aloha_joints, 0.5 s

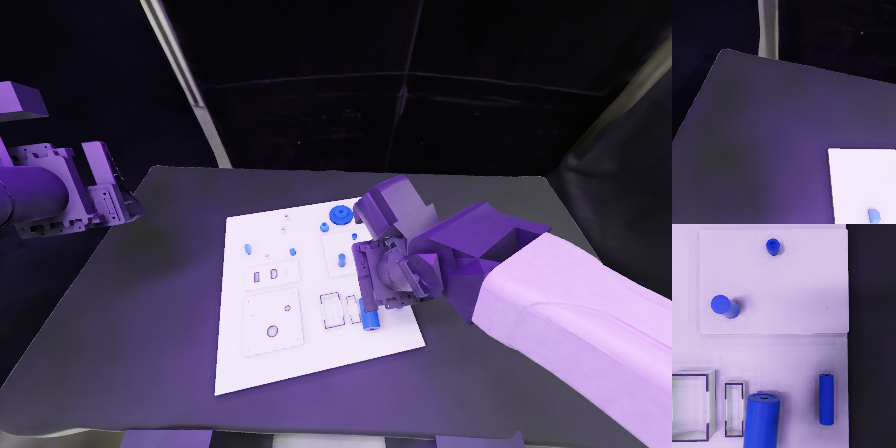R joints 31 86 65 -50 7 18, 254 -105 96, 34 7 -94, 20 -98 0, 53. L joints 12 73 72 -40 0 -1, 338 319 218, 73 15 -66, 21 -98 1, 73. Camera 121 -17 510, 57 0 -82, 1 -100 0
[0.205, 1.279, 1.254, -0.698, 0.007, -0.016, 0.99, 0.538, 1.495, 1.139, -0.877, 0.117, 0.321, 0.71]

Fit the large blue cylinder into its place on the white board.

[0.205, 1.279, 1.254, -0.698, 0.007, -0.016, 0.99, 0.610, 1.529, 1.067, -0.789, 0.160, 0.467, 0.71]
